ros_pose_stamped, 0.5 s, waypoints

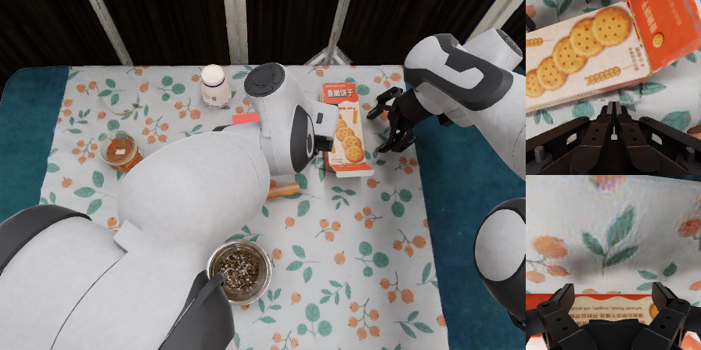R 663 -284 27, -10 47 -88, -99 -14 4, 85. L 611 -131 38, 7 -36 -93, -97 20 -15, 1. Camera 236 -14 844, 36 0 -93, 2 -100 1
right_pose: {position: {x: 0.6625, y: -0.2843, z: 0.0269}, orientation: {x: -0.729, y: 0.637, z: 0.200, w: 0.150}}
right_gripper: {position: 0.0849}
left_pose: {position: {x: 0.6113, y: -0.1310, z: 0.0381}, orientation: {x: 0.610, y: -0.770, z: 0.166, w: 0.087}}
left_gripper: {position: 0.0013}

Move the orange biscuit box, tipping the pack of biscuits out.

right_pose: {position: {x: 0.6511, y: -0.2678, z: 0.0303}, orientation: {x: -0.691, y: 0.680, z: 0.188, w: 0.161}}
left_pose: {position: {x: 0.6343, y: -0.1320, z: 0.0392}, orientation: {x: 0.553, y: -0.809, z: 0.180, w: 0.081}}
left_gripper: {position: 0.0000}
